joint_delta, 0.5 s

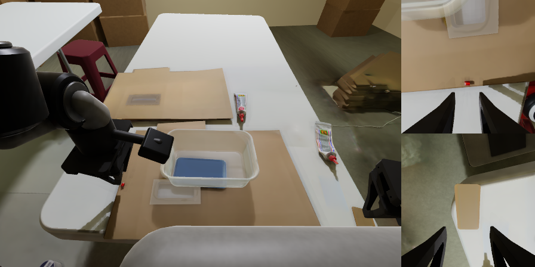R joints -117 111 -110 -135 -17 -58 -75, 184 -238 53, 0 0 -100, 25 97 0, 45. L joints -128 87 -118 -139 15 33 -69, 258 205 49, -1 -1 -100, -100 9 0, 25. Torso joints 400. Base. Camera 63 56 365, 69 -1 -73, 0 -100 1

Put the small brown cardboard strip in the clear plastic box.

R498500499501501500499501 L492500491502497500503501
